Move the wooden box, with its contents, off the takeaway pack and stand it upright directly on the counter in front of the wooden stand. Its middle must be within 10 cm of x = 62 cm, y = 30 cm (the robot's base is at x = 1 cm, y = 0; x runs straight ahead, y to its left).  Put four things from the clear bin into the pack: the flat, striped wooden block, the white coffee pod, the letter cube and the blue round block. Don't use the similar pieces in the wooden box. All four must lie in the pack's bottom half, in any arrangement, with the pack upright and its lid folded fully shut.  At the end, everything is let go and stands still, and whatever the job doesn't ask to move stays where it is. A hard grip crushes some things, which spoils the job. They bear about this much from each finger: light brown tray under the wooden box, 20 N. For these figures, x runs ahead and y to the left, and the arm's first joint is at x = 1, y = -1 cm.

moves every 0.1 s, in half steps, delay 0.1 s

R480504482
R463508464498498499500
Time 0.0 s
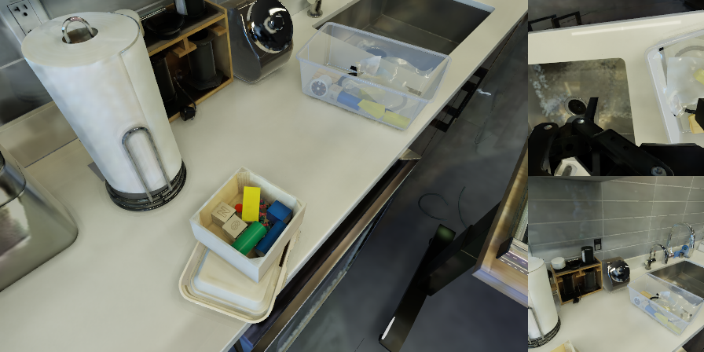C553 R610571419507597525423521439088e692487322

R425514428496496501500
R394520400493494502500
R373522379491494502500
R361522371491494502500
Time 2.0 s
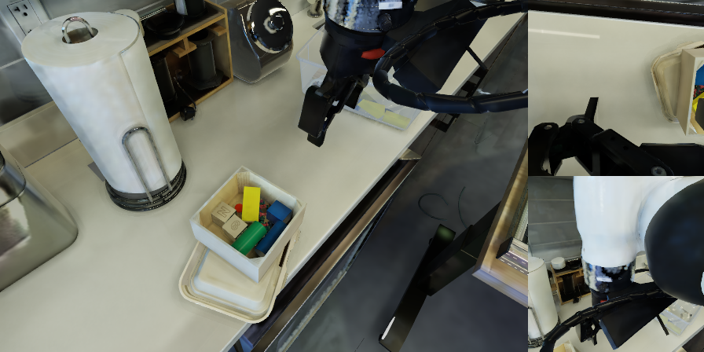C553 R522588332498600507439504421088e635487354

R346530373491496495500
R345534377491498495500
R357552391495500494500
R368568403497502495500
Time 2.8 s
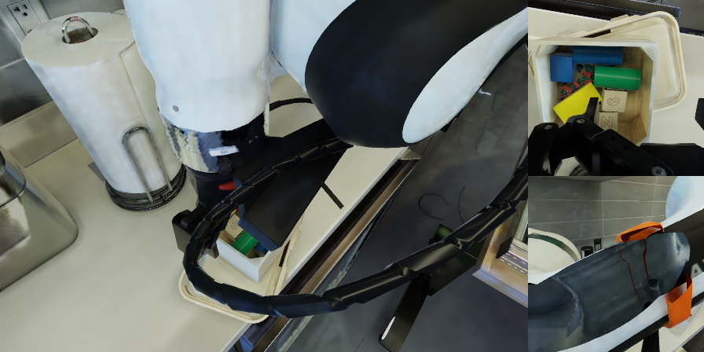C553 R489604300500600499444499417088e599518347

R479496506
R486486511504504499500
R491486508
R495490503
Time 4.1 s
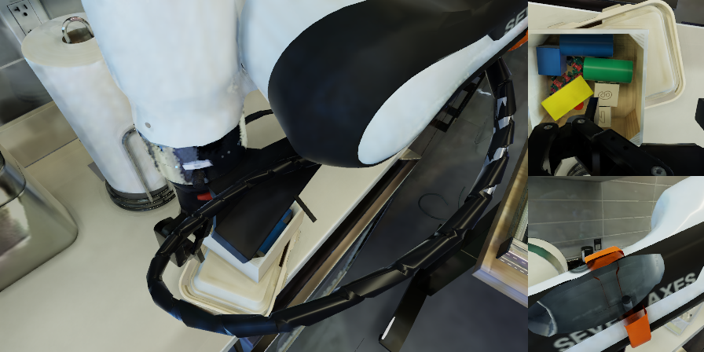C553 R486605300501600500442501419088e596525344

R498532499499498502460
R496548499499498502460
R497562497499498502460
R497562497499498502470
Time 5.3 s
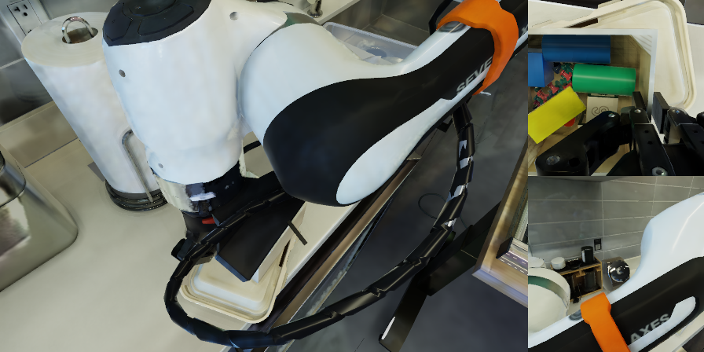C553 R485616300501600500442500418010e594529344

hold
R504498501
R504498501
R504498501
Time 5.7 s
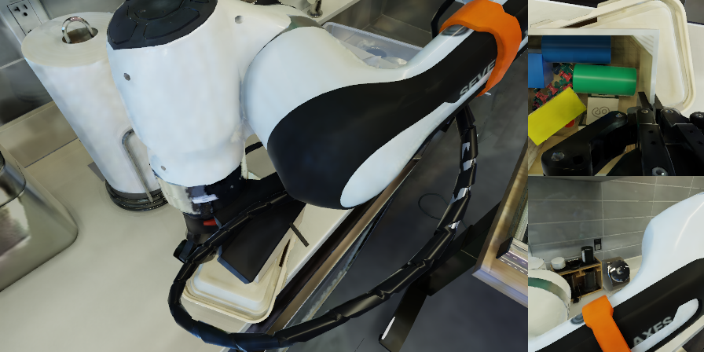C553 R485616299500600500443500418005e594528344

hold
hold
hold
hold
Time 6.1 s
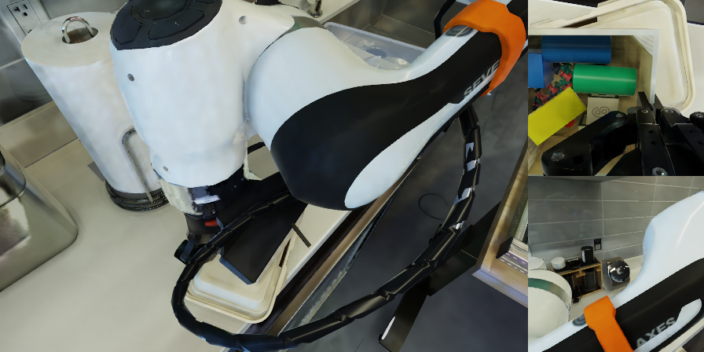C553 R485616299499600501443500418005e595527344

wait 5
R503478511
R504454520
R508456563
R514460600
R523474628
R525484641495498496496
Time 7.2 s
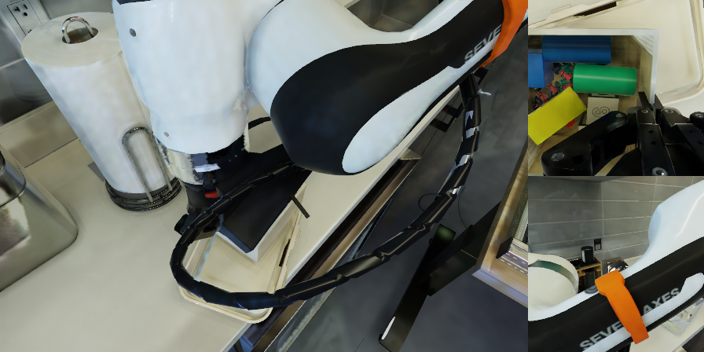C553 R485612309499600503442502419005e597523348

R524490636492496498496
R525490628492496500496
R522490623493494502496
R521488619493494502496
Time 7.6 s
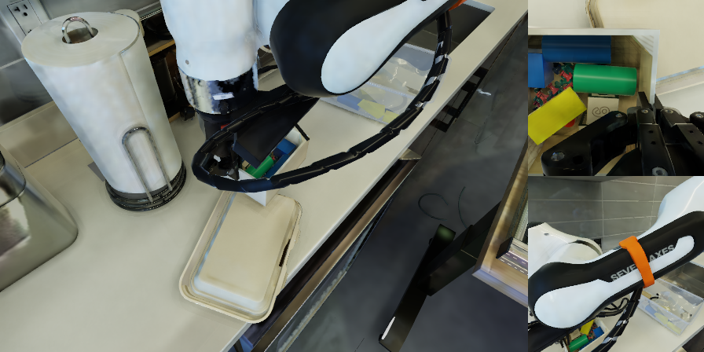C553 R488612334501600503441503420005e601517359

R519486618493494502496
R517486620493494502496
R510488614493494504496
R506490606494496505496
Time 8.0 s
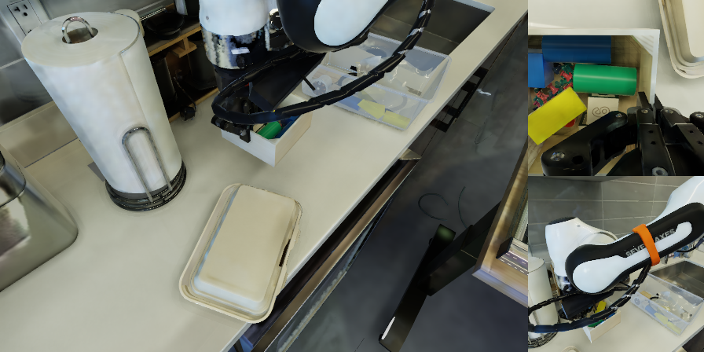C553 R492612355502600503441504419005e605513368

R501508580494496505496
R498526558494494505496
R491554522494494505496
R488576499493494504496
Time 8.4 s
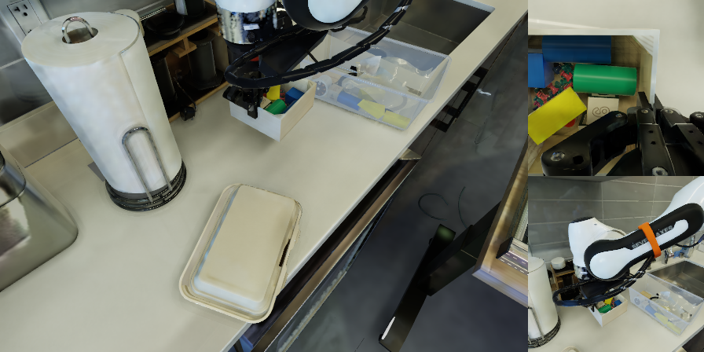C553 R495615371502600503441504420005e607512373

R482592484493494504496
R477600481494494505496
R472586483496494507496
R469568487498494506496
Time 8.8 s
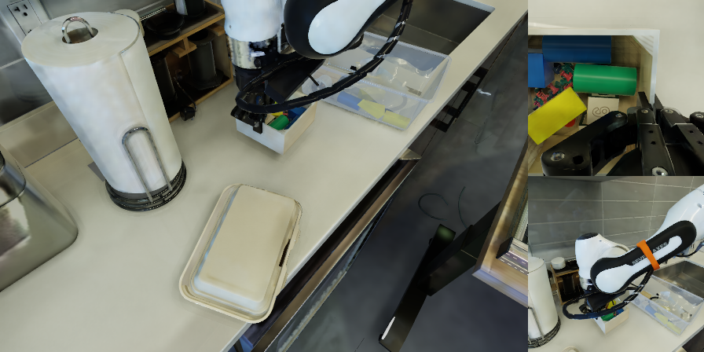C553 R497628371503600501441502419005e606515375

R467536490498494506496
R467514490500496506496
R467500492500496506496
R467500492500496506496
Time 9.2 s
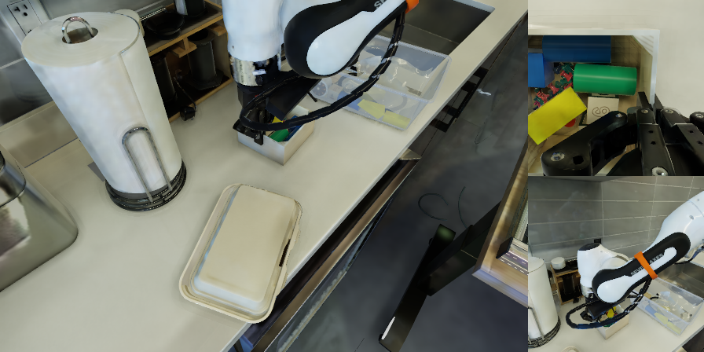C553 R497634371503600500441502419005e604518375

R467500492500496506496
R467500492500496506496
R469502493500496506496
R475502495
R482504499
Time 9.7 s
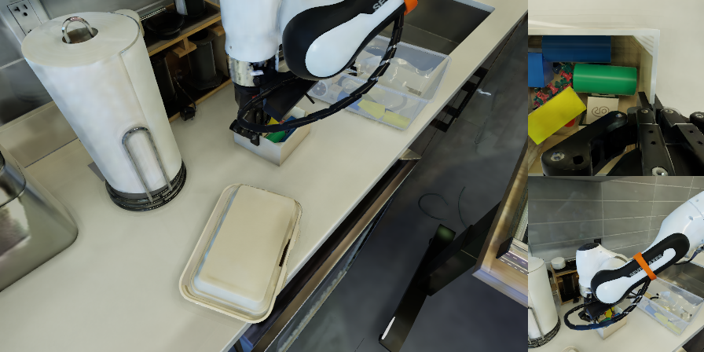C553 R495634370501600500442501419005e603519375

R489502501
R495502503
hold
hold
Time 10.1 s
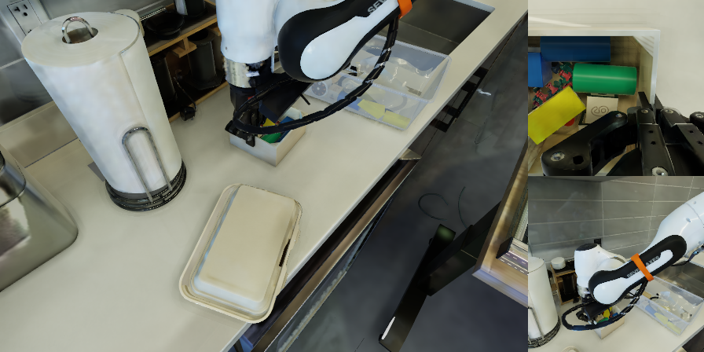C553 R493634370500600500442500418005e602520374

R504500501
R504500501
R504500501501500498530
R504500501501500498530
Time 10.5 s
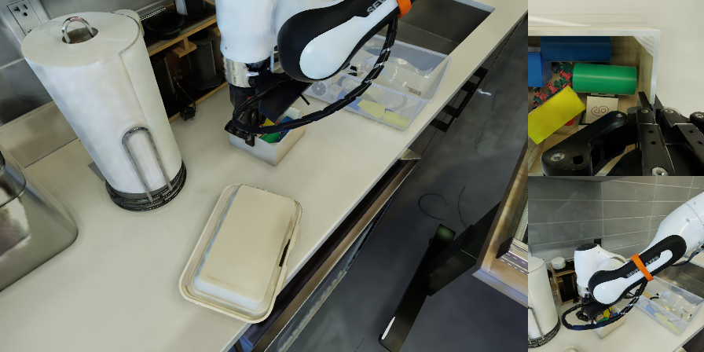C553 R492634370499600500442500418005e602520374

R504500501501500498529
R506502500501500498519
R507502498501500498509
R507500498
